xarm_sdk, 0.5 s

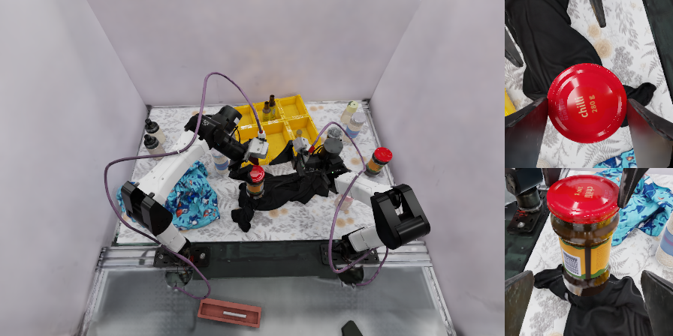R 226 -40 215, -14 99 0, 99 14 -2, 90. L 214 31 256, -22 -73 -65, -96 28 1, 66. Camera -188 19 949, 51 2 -86, -1 -100 -3
right.set_servo_cartesian([225.9, -40.4, 214.8, -97.9, -88.7, 16.1])
right.set_gripper_position(843)
left.set_servo_cartesian([214.0, 30.5, 255.6, 178.9, -49.3, -105.2])
left.set_gripper_position(616)

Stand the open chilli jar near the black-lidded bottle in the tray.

right.set_servo_cartesian([214.1, 11.8, 197.4, -89.0, -88.6, 7.6])
right.set_gripper_position(850)
left.set_servo_cartesian([214.5, 30.3, 255.6, 178.9, -49.3, -105.2])
left.set_gripper_position(234)
